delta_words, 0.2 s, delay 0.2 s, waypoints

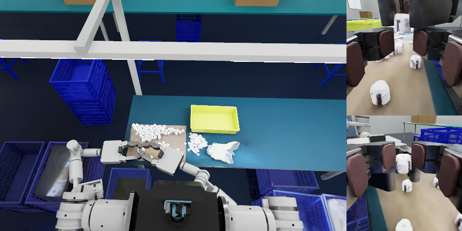R -228 1220 547, -89 11 45, 45 4 89, 26. L -214 1255 543, 100 0 4, 4 3 -100, 26. Camera 1332, -1 83 55, 100 1 0

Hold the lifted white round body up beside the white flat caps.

R right 0 open 25 L away 1 tipaway 0
